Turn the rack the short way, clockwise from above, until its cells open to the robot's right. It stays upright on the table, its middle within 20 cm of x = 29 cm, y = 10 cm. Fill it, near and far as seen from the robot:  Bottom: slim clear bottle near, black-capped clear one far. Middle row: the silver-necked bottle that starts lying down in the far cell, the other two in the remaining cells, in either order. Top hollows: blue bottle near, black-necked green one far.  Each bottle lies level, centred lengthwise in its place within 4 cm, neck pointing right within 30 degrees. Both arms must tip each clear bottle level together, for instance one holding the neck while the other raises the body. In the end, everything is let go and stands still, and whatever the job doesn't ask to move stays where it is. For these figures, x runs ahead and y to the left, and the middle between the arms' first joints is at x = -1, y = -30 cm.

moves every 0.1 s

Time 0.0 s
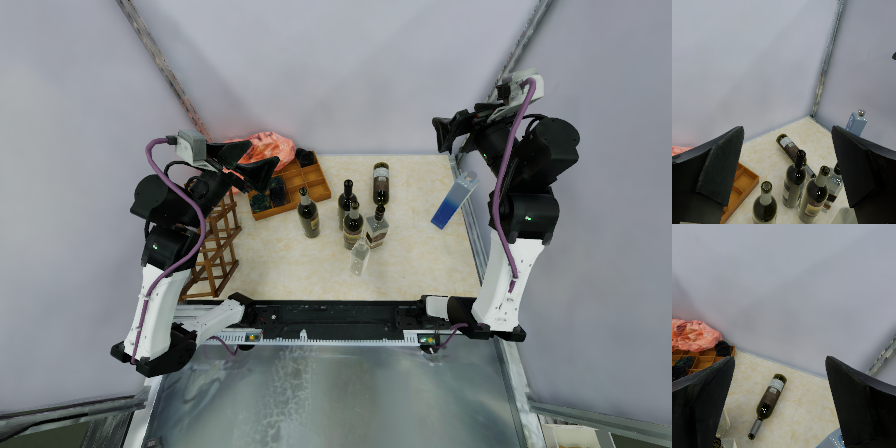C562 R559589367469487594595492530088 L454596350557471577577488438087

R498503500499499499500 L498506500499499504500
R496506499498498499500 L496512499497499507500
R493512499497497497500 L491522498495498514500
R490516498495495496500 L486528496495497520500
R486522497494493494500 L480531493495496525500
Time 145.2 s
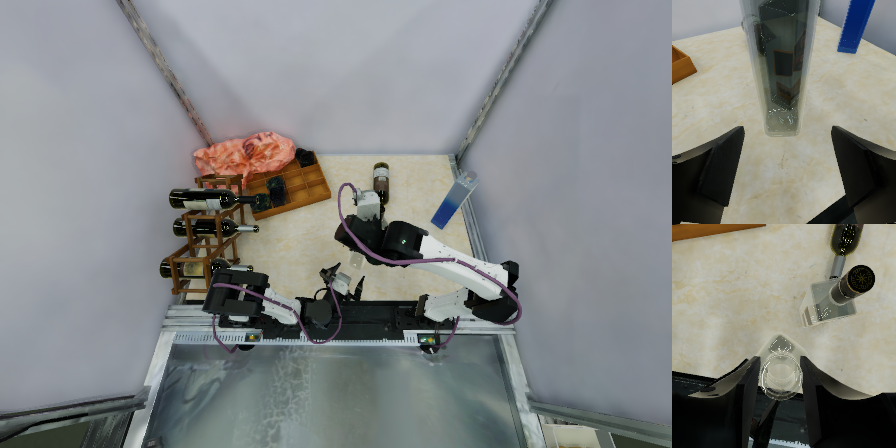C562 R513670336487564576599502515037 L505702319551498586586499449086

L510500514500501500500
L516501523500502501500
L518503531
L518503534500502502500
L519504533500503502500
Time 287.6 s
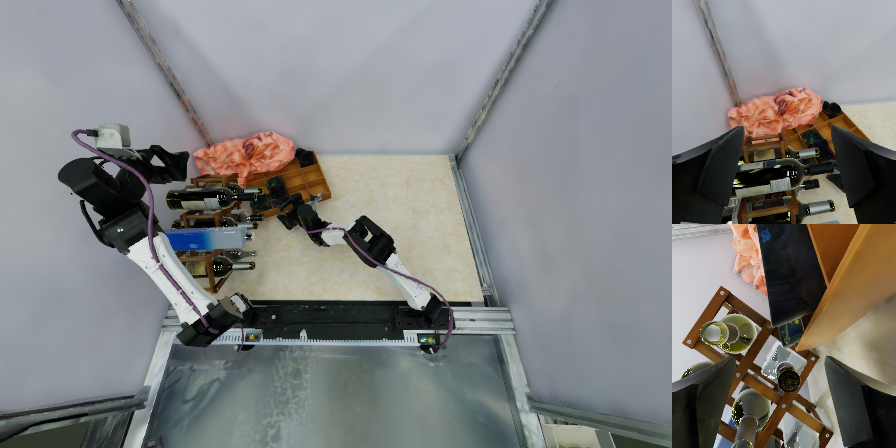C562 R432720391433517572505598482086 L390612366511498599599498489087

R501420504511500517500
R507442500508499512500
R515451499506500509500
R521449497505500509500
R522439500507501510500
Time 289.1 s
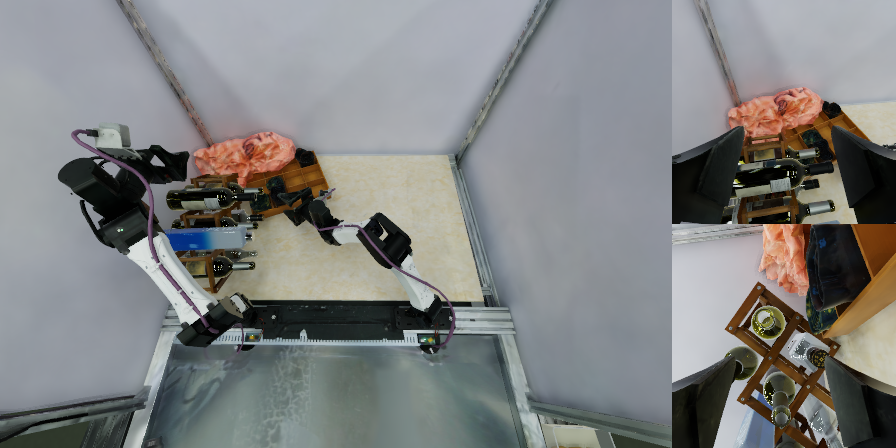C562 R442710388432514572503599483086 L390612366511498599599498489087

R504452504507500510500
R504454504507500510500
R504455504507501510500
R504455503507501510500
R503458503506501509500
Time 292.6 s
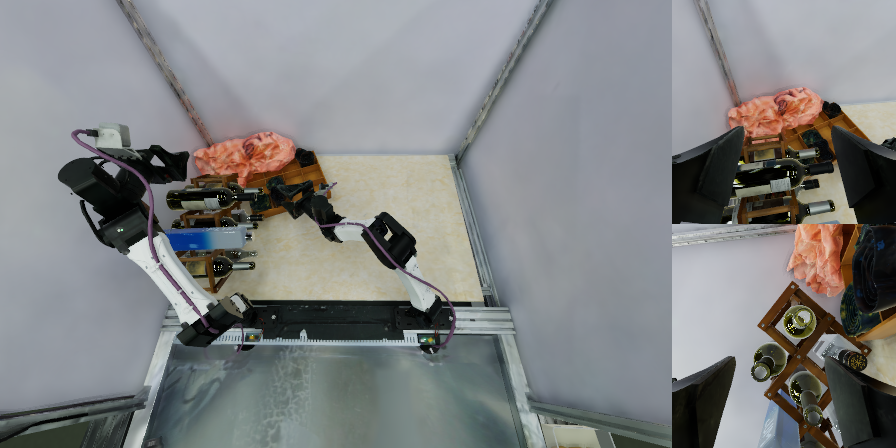C562 R443698390432504573494599489086 L390612366511498599599498489087

hold
hold
hold
hold
hold
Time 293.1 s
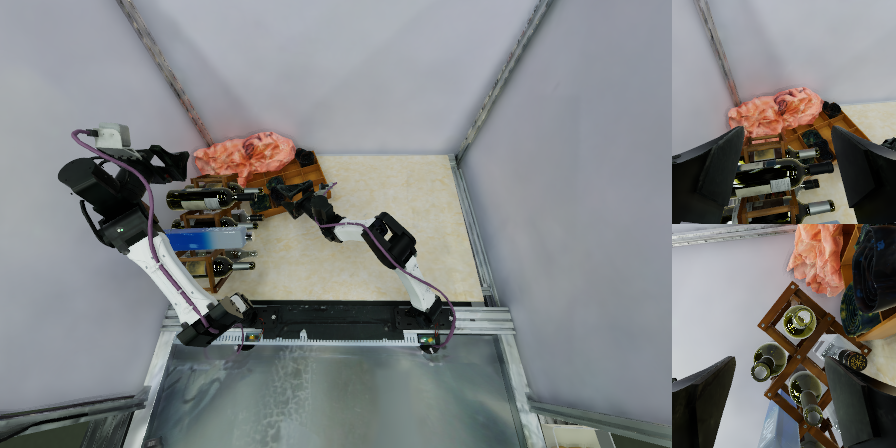C562 R443698390432504573494599489086 L390612366511498599599498489087

done
